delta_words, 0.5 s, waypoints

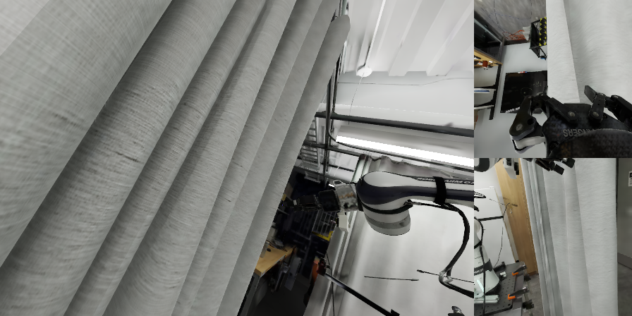R 212 -42 683, -69 54 48, -57 -1 -82, 88. Camera 495, -9 -19 98, 91 -42 0

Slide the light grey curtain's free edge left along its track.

R left 19 up 6 away 8 tipaway 2 ccw 1 tipleft 2
